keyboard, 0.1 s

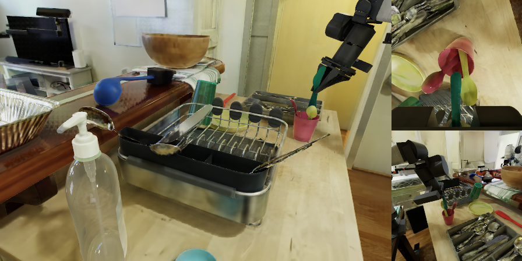R 361 193 697, -36 93 4, 53 24 -81, 10. Camera 380, 1 44 90, 100 -2 0

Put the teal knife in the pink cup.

> f1 w1 x10
